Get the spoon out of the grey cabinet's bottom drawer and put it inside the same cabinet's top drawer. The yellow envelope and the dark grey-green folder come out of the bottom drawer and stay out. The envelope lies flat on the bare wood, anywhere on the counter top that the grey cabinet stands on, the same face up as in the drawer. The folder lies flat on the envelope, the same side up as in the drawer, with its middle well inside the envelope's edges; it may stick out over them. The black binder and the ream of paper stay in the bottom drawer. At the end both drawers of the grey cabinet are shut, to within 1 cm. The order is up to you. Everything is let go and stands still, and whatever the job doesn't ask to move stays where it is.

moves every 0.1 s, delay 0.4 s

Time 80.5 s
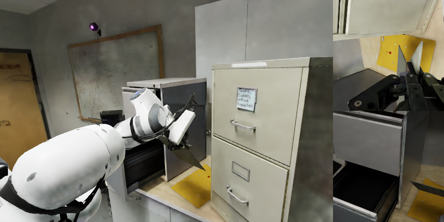C514 R519589431550578538443563447002e435550300

R516524531
R518524533503499498498
R520529535503500498498
R516523529
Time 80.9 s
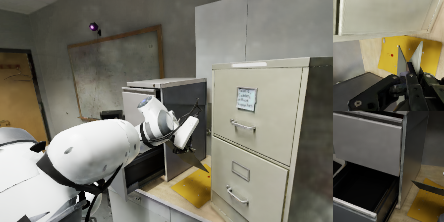C514 R525599439552577537442563448002e442544308

R516524530
R517524532
R519529534503499499498
R514523529e520493535
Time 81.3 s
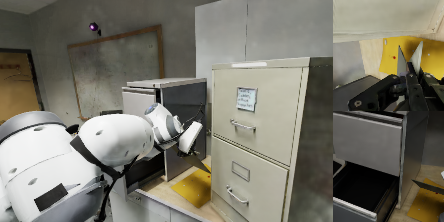C514 R530607446553577536442564449002e448540317

R514525529503499499498e520496535
R515527528503499499498
R516531528
R511526524
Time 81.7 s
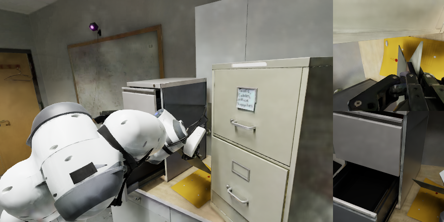C514 R536615454553577536441564450002e456539326

R508525521503498499498
R505523517503497500498
R502523515503497500498
R500522514503497501498
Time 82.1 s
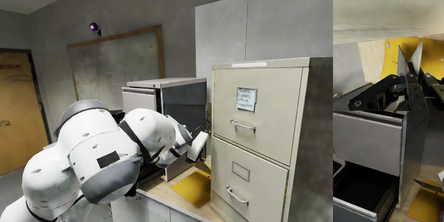C514 R541623460555576535441565451002e462539335

R498519514504497502498
R497517513504496502498
R496516513504496502498
R496516512504496502498
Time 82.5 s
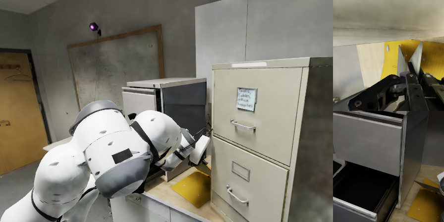C514 R545629462557575533442565451002e467541340

R495516512504496503498
R495515513504496503498
R494513512504496502498
R493511511504496502498
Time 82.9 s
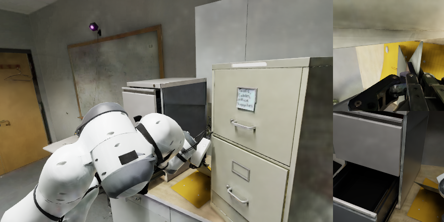C514 R546633463557575533442566451002e469543342

R492510510503496502498
R492509509503496503498
R492508509503496502498
R492508509503496502498
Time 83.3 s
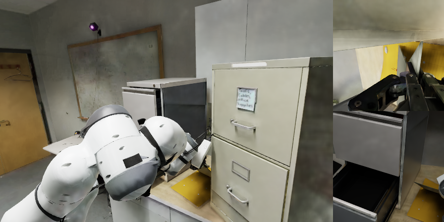C514 R547635464557575534442566452002e471545343

R493507508503497502498
R495505506502498502498
R497503503
R498501502
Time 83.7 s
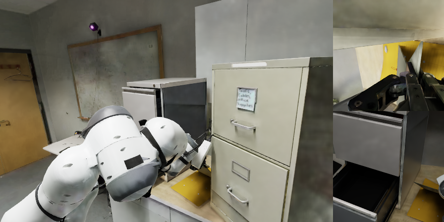C514 R547636465556575535442566452002e471545343

hold
hold
hold
hold
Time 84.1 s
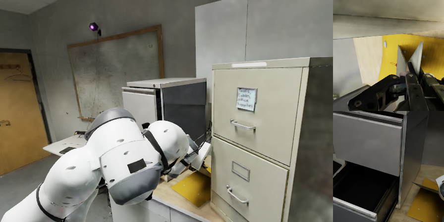C514 R545637467554575538442566452002e472547342

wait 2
R500509498
R499518497
R490528490
R482537484501500501498
R479536483
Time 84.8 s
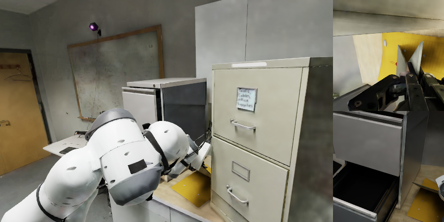C514 R545637467554575538442566452002e473547342

R474542480500500504498
R469550477499500505498
R468551477498500505498
R466558477498499506504
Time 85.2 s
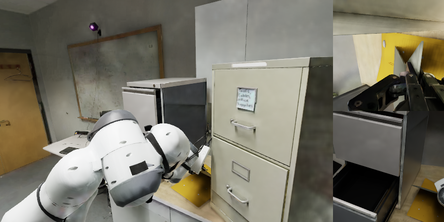C514 R544641466556573539445568452002e473548342

R467561478499499506500
R470555481499500506500
R472557483499500506500
R473558484499500505500
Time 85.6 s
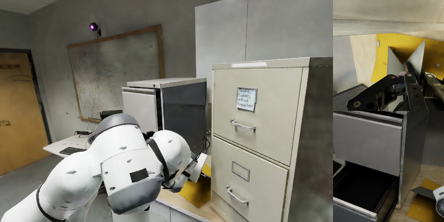C514 R540649462556572541446569453006e474551339

R477550487498500505500
R478552488498501505504
R480555490498501504500e514542487
R482555491498501504500e514544489
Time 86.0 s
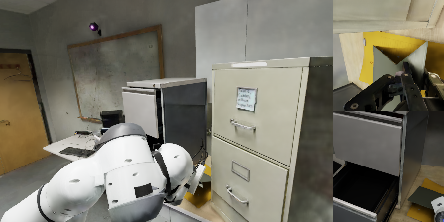C514 R536660458554572543445569453014e477556336

R484555493499501504500
R487542495499501504506
R491530496499501503505
R493520497498502503500
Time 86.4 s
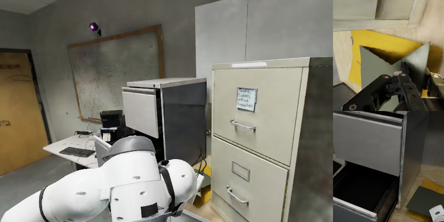C514 R532672456553573544445568452020e480564334

R498510499
R500504499
R501503498
R501503498
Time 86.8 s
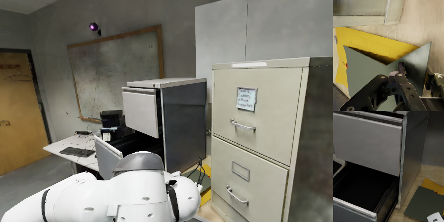C514 R529681454550574544444567452027e482572332

R501502498
R501502498
R501501498
R501500498499501501506
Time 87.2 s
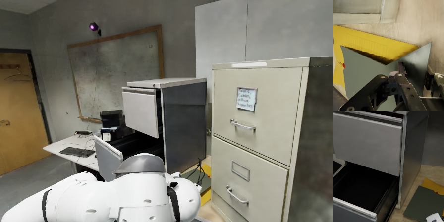C514 R529683455550575544443567452027e483574332

R502499499499501502506
R499497498498500502517
R495495497498499503513
R491494495497499503518
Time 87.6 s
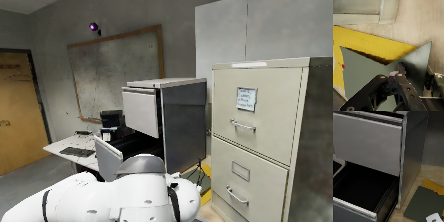C514 R529684454550575543443566452028e483574332

R488492492497498503509
R484490488497498502515
R481488485498498501508
R477482480498498500513
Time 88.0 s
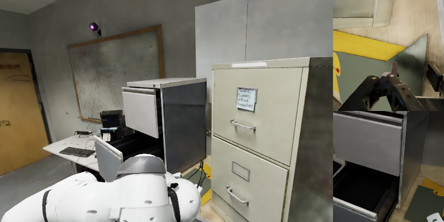C514 R528685453548578540439562451046e483574332

R474477476499498499506
R473464490499507500519
R473455505499515502515
R470447519498521502512
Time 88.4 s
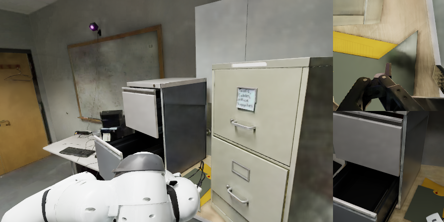C514 R525686452545581538437559449062e482573332

R466443527497524500500
R457442526497521498500
R450443521498517496500e480445536
R444446512499512493500e473446525
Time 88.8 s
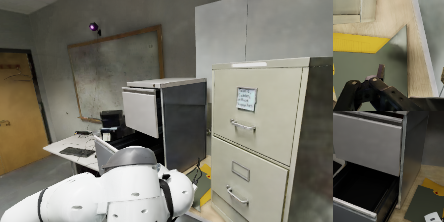C514 R519679450544583533430555454082e479566330

R441449504500508492500
R439453499500505492500
R439455497501503492500
R459470494501502493500
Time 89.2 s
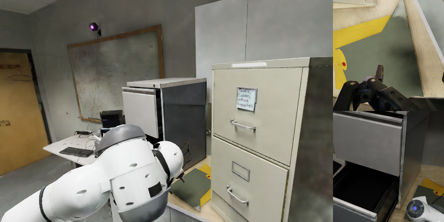C514 R505662460547586522421552467083e477556339

R479484492501502494500
R495496491500502495500
R501500492501503496500
R501500494501502497500
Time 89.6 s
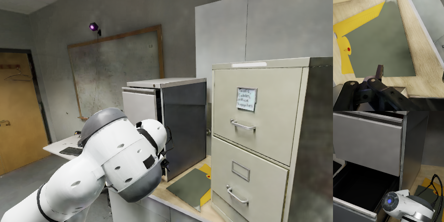C514 R486648464551584521422555470083e472546342

R500499495501502497500
R499499496501501497500
R500498499501501497500
R500498500
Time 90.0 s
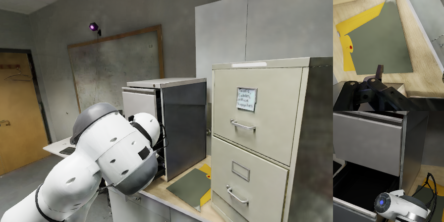C514 R483645463553583520423556470083e469543342

R501498502
R501499502
R501499503
R500500503
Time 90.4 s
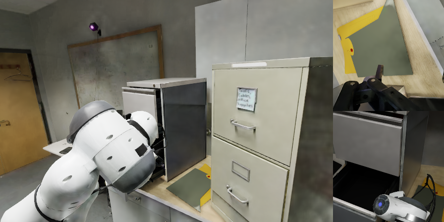C514 R483645461554582519423558472083e467541342

R500500502
R499501502
hold
hold
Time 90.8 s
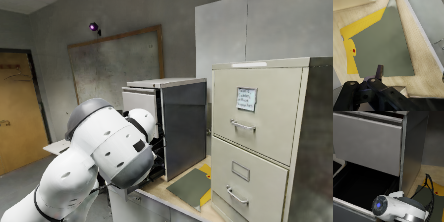C514 R483645461556581519424559472083e466540343

hold
hold
R502499500501501501500e501502497
R506494499502505501500e498499496
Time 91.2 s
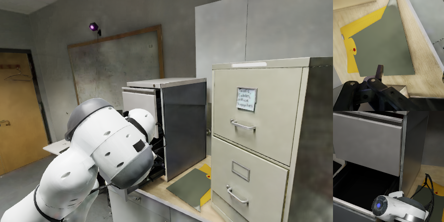C514 R483645461556581520424559472083e466540343

R512485498505511502500e493495495
R519474497508518502500e486489494
R524462496510525503500e479483494
R526453494512532504500e471476497
R526446492514537503500e463470501
R523440491516542503500e456465506
R518438491517546503500e450462511
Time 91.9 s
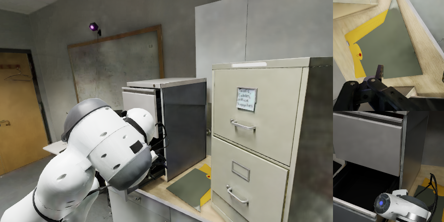C514 R487641461556580519421559485083e465539341

R510437494519548504500e446461516
R501438498520550505500e444462522
R490442503521551506500e443464528
R479448509521551507500e443466533
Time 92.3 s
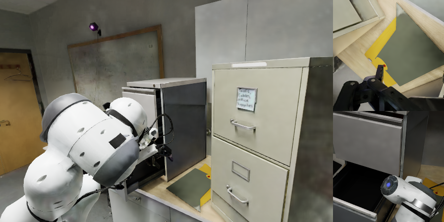C514 R495625459557581514419552526083e457534337

R469456516520551508500e444469539
R459464523520551510500e447473545
R451474529518550512500e450477549
R444483535517548514500e455481552
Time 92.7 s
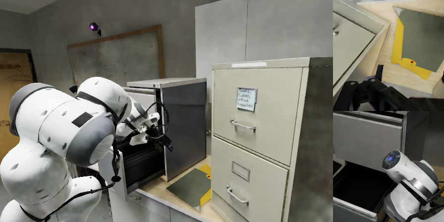C514 R495606459555583507441532574083e443525339

R438492539515546516500e460486554
R434500542512544517500e466490554
R430506543510541519500e472493554
R429510543507539520500e477496552
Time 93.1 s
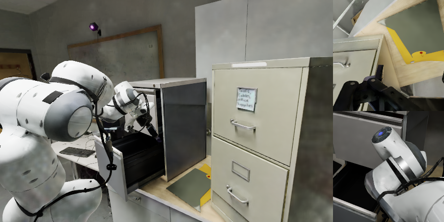C514 R486595464548588504478508597083e430519345

R429512541505536521500e482499550
R431513539503533521500e487501546
R434513535501529520500e491502542
R439511530500524519500e494503537
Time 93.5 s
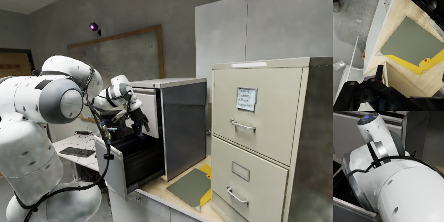C514 R465592477532595503528487595083e418515358

R446509525498520518500e497503531
R454506519498515515500e498503525
R464504513497510512500e499503519
R473502507497506509500e500502514
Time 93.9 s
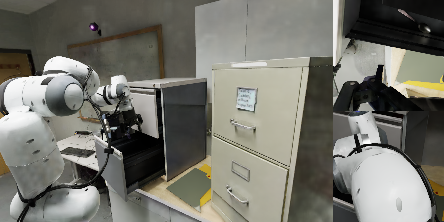C514 R448596488515599503560488579083e414515369

R478501503496503507500
R480500501496501506500
R480500500497500506500
R480500500497499506500
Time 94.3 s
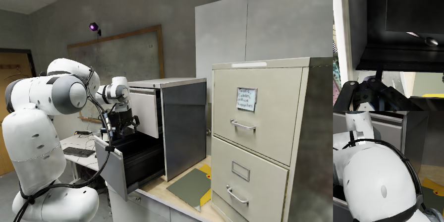C514 R439598494506600503572494569083e413516374

R480501500497499506500
R484500500497499504500
R491501501498499502500
R496501501
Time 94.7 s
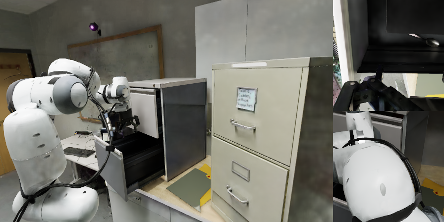C514 R439598494505600503574495567083e413516375

hold
hold
hold
hold
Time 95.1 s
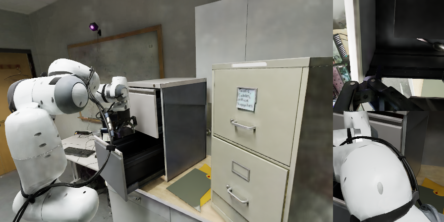C514 R434598494501600500574500568083e413516376

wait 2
R500514499
R500529499
R500541499
R500551499
R499554499
R499550499
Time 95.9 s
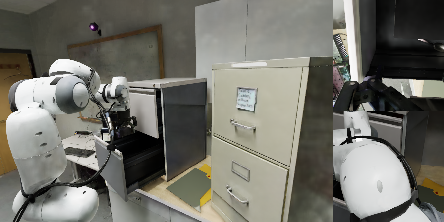C514 R434599494500600499574500567083e413516377

R499547498
R498546498
R496533496
R494520494
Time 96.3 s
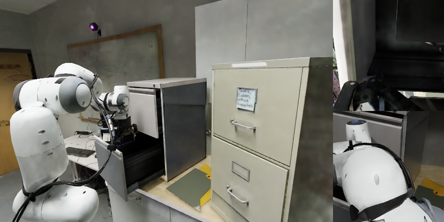C514 R434612494500600498574502567083e414517380

R493509493
R493503493503500500500
R493501492503500500500
R492500491503501499500
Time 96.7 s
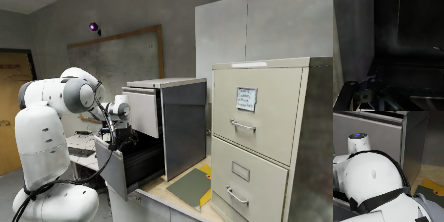C514 R433624494500600498574502568083e414518384

R491500489503501499500
R489500488503501499500
R488500486503501499500
R486500485503501499500
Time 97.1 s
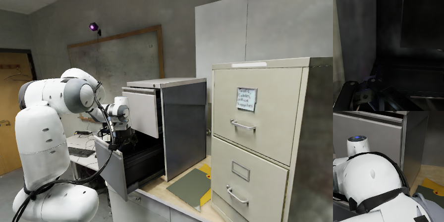C514 R432626493499600497573502568083e414518384

R481500480
R476501475
R472501471
R470501470
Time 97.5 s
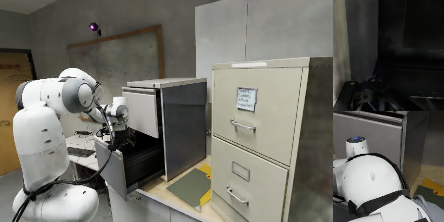C514 R431625492499600498573502568083e414517382

R471501471
R474501474
R478501477
R480501479
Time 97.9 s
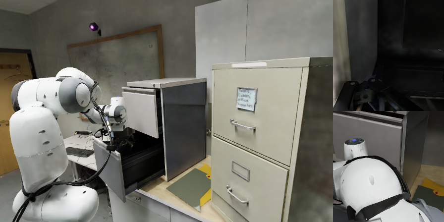C514 R428625490500600499573501568083e413517379

R482501481
R483501482
R483501482
R484501483
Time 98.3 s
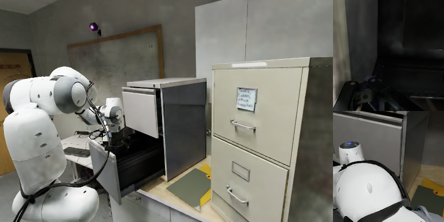C514 R423625485500600498573501568083e412516375

R485501484
R487501486
R488501487
R489502488
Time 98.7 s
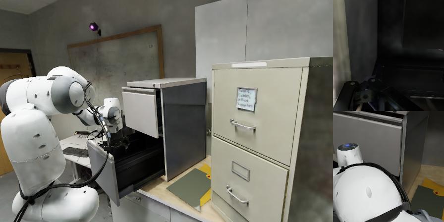C514 R422625484500600498573501568083e411515373

R489502488
R490502488
R492502490
R495502493
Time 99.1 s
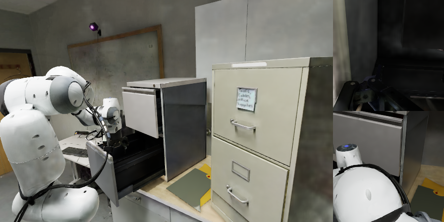C514 R421625483500600498573501568083e411515372

R499502497
R503502499
R503503499
R502503499
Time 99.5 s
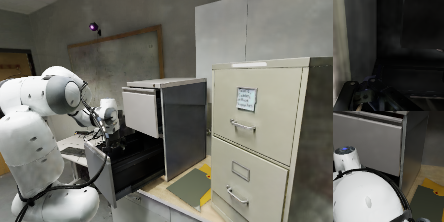C514 R418625480500600500574500568083e410515369

R502502500
R502502500
R502502500
R502502500
R502502500
R502502500
R501501501
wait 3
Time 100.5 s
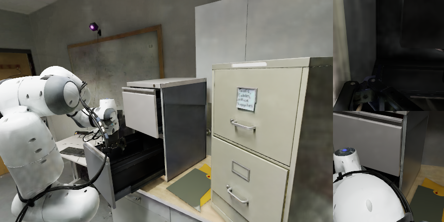C514 R418625480500600501574500567083e410515368

hold
R513507508498499498500
R525513515497499496500
R533516522496499495500
R543516531496500493500
R549516537496500492500
R550514538497500492500
R551515539497501492500
R551515539497501492500
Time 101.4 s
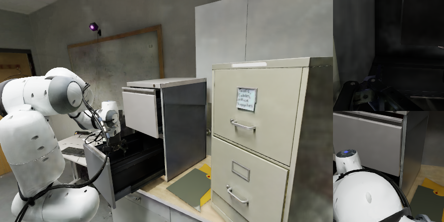C514 R421630480502600496573501568083e411515372

R549514537497501492500
R547519537497501493500
R546523536498501493500
R544524535498501494500
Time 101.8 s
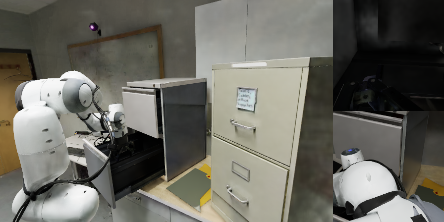C514 R432636486508599492573500568083e414518384

R541529533499501495500
R538534532501500496500
R532529529502500496500
R528530527503500497500
